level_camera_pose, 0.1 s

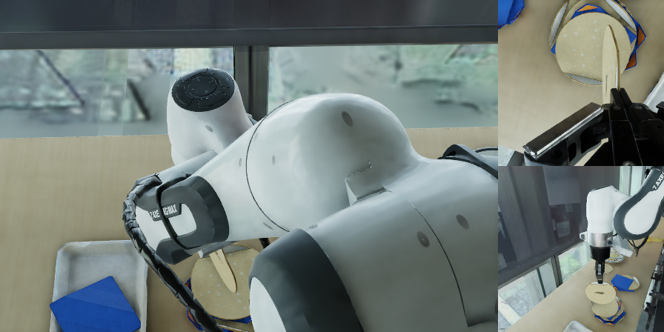R -51 1034 540, 0 100 0, -89 0 -46, 3. Camera 1211, 0 85 53, 100 0 0
R487758385500600500411500454003

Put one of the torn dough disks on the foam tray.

R485758385500600500411500454003
